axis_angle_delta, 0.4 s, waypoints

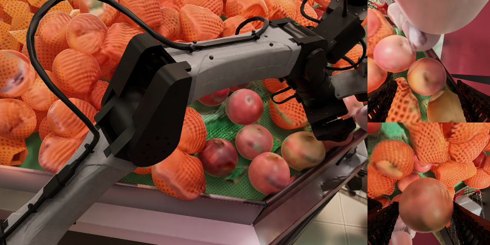R 480 -266 194, 32 -4 -95, 82 -48 30, 81. L 323 -259 82, 8 -58 -81, -99 -10 -2, 94. Camera -77 -1 548, 63 7 -78, 8 -100 -3

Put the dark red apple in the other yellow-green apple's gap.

right position: 0.0 0.0 0.0; rotation: -0.47 -0.83 0.29 0.1; gripper: 7.1
left position: -2.4 6.4 6.4; rotation: 0.99 -0.14 -0.07 10.6; gripper: 9.4
